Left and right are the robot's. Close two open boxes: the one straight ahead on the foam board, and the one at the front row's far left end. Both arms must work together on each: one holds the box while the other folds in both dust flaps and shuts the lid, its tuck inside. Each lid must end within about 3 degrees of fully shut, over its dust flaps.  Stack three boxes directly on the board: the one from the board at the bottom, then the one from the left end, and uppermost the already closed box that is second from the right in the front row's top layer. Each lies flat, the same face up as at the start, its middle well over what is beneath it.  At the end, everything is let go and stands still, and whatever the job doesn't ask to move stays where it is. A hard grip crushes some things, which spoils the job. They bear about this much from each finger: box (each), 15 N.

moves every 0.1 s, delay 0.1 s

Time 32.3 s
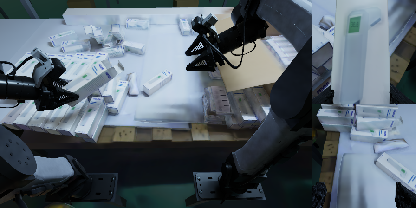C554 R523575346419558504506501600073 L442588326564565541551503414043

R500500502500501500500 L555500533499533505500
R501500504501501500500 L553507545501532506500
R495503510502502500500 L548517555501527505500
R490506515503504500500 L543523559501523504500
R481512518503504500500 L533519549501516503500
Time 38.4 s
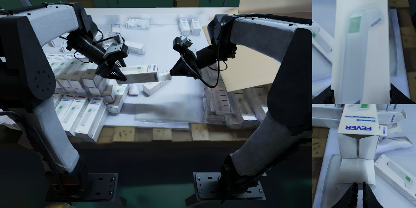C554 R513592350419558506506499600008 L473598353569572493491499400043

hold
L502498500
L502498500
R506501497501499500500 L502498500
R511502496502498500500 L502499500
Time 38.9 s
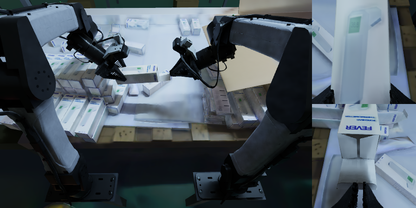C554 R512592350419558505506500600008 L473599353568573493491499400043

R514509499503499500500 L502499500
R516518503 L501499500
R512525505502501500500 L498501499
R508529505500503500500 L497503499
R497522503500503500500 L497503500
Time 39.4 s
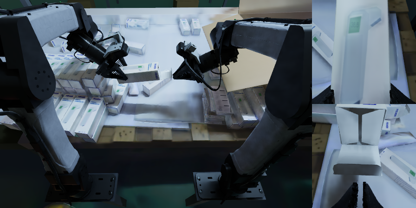C554 R516597350418558503505501600008 L475597353571570493491500400043

R490513504501502500500 L497503500
R488501502500501500500 L497503500
R488493498499500499500 L497503500
R492486498 L497503500
R495478500 L497503500
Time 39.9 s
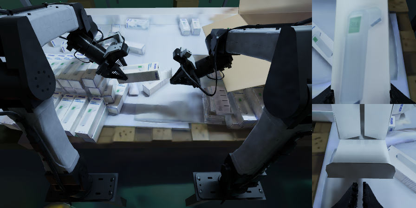C554 R513601349418558502505504600008 L475597353571570493491500400043

R495473504502503499500 L497503500
R492471505503503499500 L497503500
R488473504503503499500 L498502500
R485471505504502499500
R484474505506502499500
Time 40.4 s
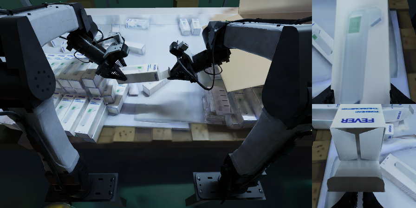C554 R509596350418557501506506600008 L474598353570571493491499400043

R484477505507502498500
R487482505507502498500
R488484507508502498500
R491485508509502498500
R492486507510502498500
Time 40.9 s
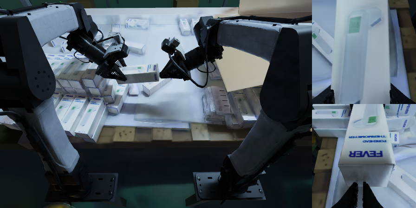C554 R503593349418557498505510599008 L474598353569572493491499400043

R493485507511501499500
R494484507511501499500 L501499499
R494484507511500500500 L502498499
R494483506511500500500 L502498499
R495483506511500500500 L502498499
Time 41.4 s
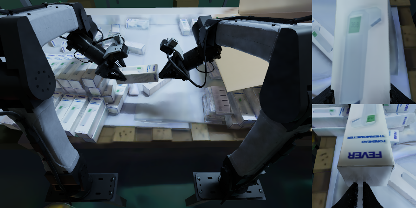C554 R503594349419558499506511599008 L473599353568573494491500400043

R494483506511500500500 L502498499
R495484506510500501500 L502498498
R495487506508499502500 L503498498
R496493505505499502500 L503499498
R497496503503499502500 L503499498
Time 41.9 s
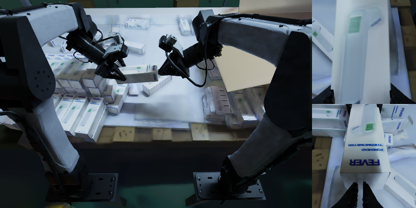C554 R502591350420560503507503600008 L473599354569572494492500400043

R497497503 L503499498
R498497502 L503499498
R498498502 L503499498
R498498501 L503499497
R498498501 L503499497
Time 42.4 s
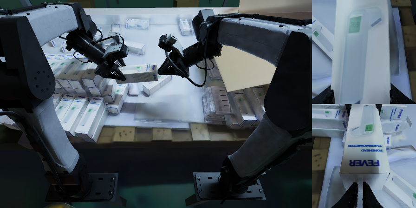C554 R502590350420559504507502600008 L473599354569572495492500400043

R498498501 L502499497
R498498501 L502499497
R498498500 L503499497
R498498500 L503499497
R498498500 L502499497
R498498500 L502499497
R498498500 L502499497
R498498500 L502499497
R511492491499496501506 L502499501500499499500
R523486483498493500506 L502500506501497499500
R538478473496493500523 L504501518502487500500
R551478462492496500519 L503504532504477503500
R561484457488500498530 L501504544506464505500
R563484454487502497521 L499496554510453506500
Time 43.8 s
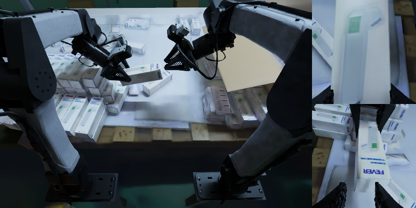C554 R510581349417556504500493600037 L477602355572569497502494400043

R551487464489503497520 L501493557512448508500
R541491474490505497510 L502493561513445509500
R526499478489504498505 L512499563512446509500
R517503479488502498500 L519502564512447508500
R512505479487502498500 L522510556510457509500
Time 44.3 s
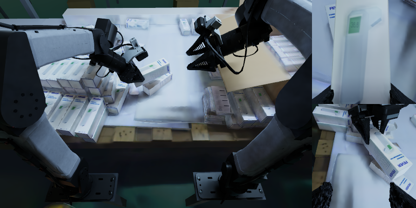C554 R524575345418556509505490599061 L487608361560576525546493412043

R510505480487502498500 L521518549509467509500
R510506481487502498500 L505523540506478509500
R511506482487502498500 L493521534505486508500
R509506483488502498500 L486502534509489506500
R506506484489502498500 L485491535513490504500
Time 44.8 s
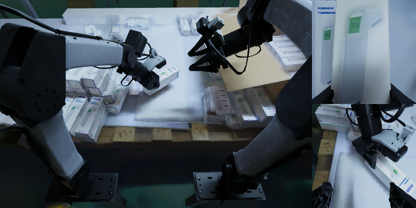C554 R526575344418556509505492600061 L499620363548583529561491422043

R503505486490501498500 L485487536514490504500
R502505488491500498500 L485487536514490504500
R502504490493500498500 L485487535513490504500
R501503494496500499500 L485487535513490504500
R501502498 L487488532512491504500
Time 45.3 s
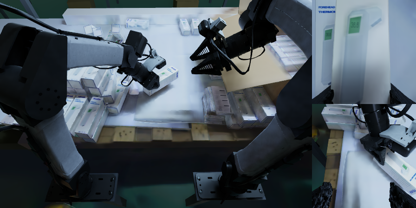C554 R527575341419558505506500600061 L499620364548583530562493422043

L488488529511492503500
L491491523509494503500
L494495514506496502500
L497499506503498502500
L499501502
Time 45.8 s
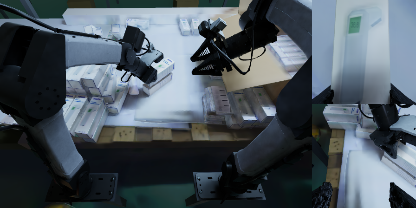C554 R527575340419559504506501600061 L496617372543580542568502426043

hold
L501502498
L501501498
L501501498
L501501498
L501500498
L501500498
L501501498
L501501498
L501506498498501500500
L500511497497501500500
L500514497496501501500
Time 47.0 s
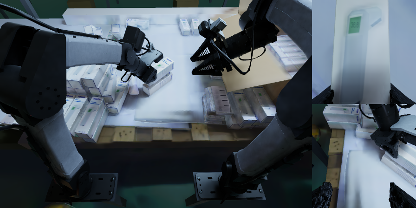C554 R527575340419559504506501600061 L495618372542580542568503427043

L501515497496501501500
L501512497496501501500
L501509497497501500500
L501504498
L501504497
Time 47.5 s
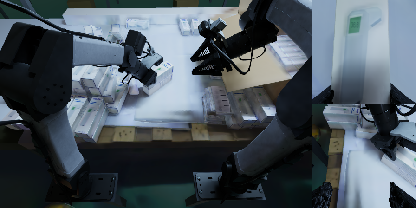C554 R527576340419559504506501600061 L495622372540582540568502427043

L501504497
L501504497
L501504497
L501504497
L501504497
L500504497
L500503498
L500503498
L501503498
L500503497
L500503497
L499505495497500501526
